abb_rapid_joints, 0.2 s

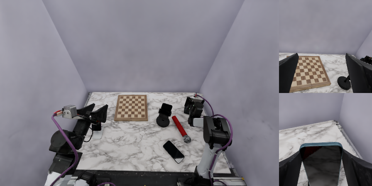R joints -9 116 58 57 10 -4, 543 -421 143, 94 -33 -4, -32 -94 6, 71. L joints -13 36 47 7 1 -21, 266 226 433, 92 -24 31, -34 -88 33, 87. Camera -87 21 884, 70 0 -71, 0 -100 -1
T_ROB_R: MoveAbsJ [-8.6,116.1,57.5,56.7,10.2,-3.8], vmax, fine, tool0;
T_ROB_R: g_MoveTo 71.3;
T_ROB_L: MoveAbsJ [-13.3,35.6,46.7,7.1,1.3,-21.3], vmax, fine, tool0;
T_ROB_L: g_MoveTo 87.0;

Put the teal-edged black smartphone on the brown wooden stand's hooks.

T_ROB_R: MoveAbsJ [-8.3,107.6,56.0,51.1,9.4,-6.3], vmax, fine, tool0;
T_ROB_R: g_MoveTo 56.1;
